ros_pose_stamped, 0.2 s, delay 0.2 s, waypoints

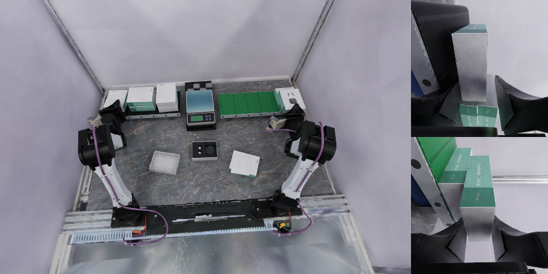R 442 -454 125, 100 4 -4, 4 -1 100, 36. L 531 417 110, 94 32 -14, 15 0 99, 52. Camera -175 2 968, 50 -2 -87, -6 -100 -2
right_pose: {position: {x: 0.4420, y: -0.4537, z: 0.1253}, orientation: {x: 0.501, y: 0.519, z: 0.503, w: 0.477}}
right_gripper: {position: 0.0361}
left_pose: {position: {x: 0.5312, y: 0.4166, z: 0.1103}, orientation: {x: 0.455, y: 0.603, z: 0.543, w: 0.366}}
left_gripper: {position: 0.0522}

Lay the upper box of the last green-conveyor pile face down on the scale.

right_pose: {position: {x: 0.4418, y: -0.4502, z: 0.1528}, orientation: {x: 0.494, y: 0.521, z: 0.502, w: 0.482}}
right_gripper: {position: 0.0000}
left_pose: {position: {x: 0.5214, y: 0.4129, z: 0.1068}, orientation: {x: 0.456, y: 0.604, z: 0.539, w: 0.368}}
left_gripper: {position: 0.0530}
